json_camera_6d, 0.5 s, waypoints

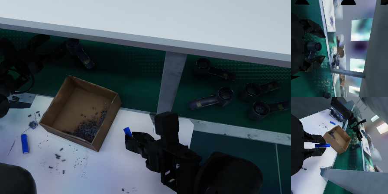R -42 127 664, -57 -13 81, 82 -22 54, 18. L -342 -225 833, 47 -69 55, 88 43 -22, 82. Camera 770, 0 -45 -89
{"right": {"position": [-0.042, 0.127, 0.664], "rotation": [-0.105, -0.968, -0.229, 0.816, -0.215, 0.537], "gripper": 0.018}, "left": {"position": [-0.342, -0.225, 0.833], "rotation": [0.083, -0.587, -0.805, 0.877, 0.427, -0.221], "gripper": 0.082}}

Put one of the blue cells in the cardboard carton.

{"right": {"position": [-0.227, 0.045, 0.693], "rotation": [-0.491, -0.746, -0.450, 0.593, -0.665, 0.455], "gripper": 0.000}, "left": {"position": [-0.342, -0.225, 0.834], "rotation": [0.083, -0.586, -0.806, 0.877, 0.428, -0.220], "gripper": 0.082}}
